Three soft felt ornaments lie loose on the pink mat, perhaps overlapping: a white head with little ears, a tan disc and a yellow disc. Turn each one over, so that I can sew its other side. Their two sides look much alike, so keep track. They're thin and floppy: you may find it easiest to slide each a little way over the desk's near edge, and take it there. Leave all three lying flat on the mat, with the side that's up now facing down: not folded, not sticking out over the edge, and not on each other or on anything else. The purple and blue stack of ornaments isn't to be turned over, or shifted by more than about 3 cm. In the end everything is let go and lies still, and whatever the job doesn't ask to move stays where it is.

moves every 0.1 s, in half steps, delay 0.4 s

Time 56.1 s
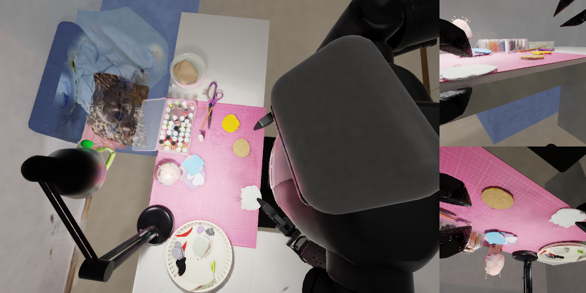C579 R535695305431557455453418468031e633591341 L537720237433526569518596481047e588627153

L505500493500500500478
L503496493500500500477
L501492494498500500488
L499494496500500500491
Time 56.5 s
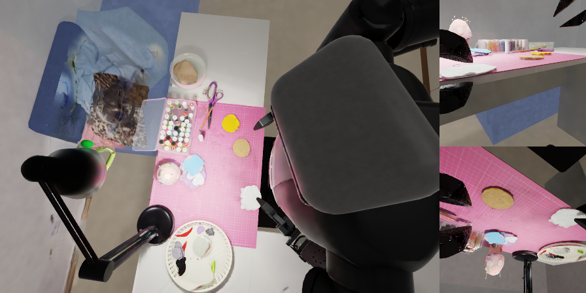C579 R535695305431557455453418468031e633591341 L538720237433526570518597481026e588627154

L499498496500500500491
L499500496500500500491
L499502496
L499502496
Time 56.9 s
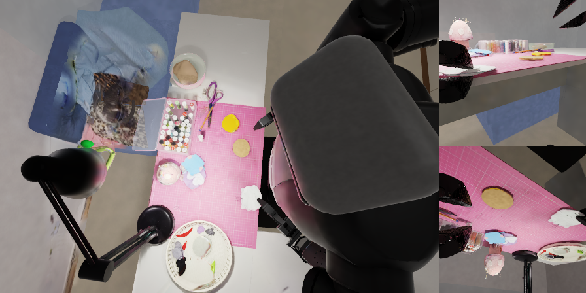C579 R535695305431557455453418468031e633591341 L538719237433526570518597481009e588627153

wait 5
L498476500498500498491
L498454500496502499491
L499426504497504496491
L497412505497504494491
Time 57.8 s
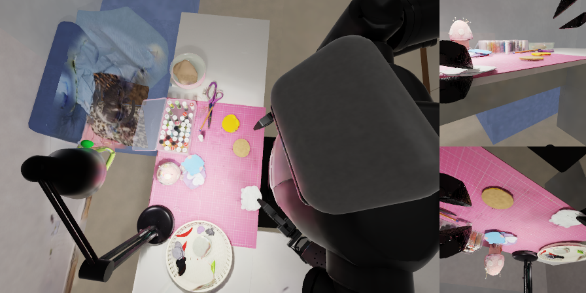C579 R535695305431557455453418468031e633591341 L538719237433526570518597481009e588625151

L488406512495506497491
L479410520495508495491
L458442529495506495491
L443474538495506495491
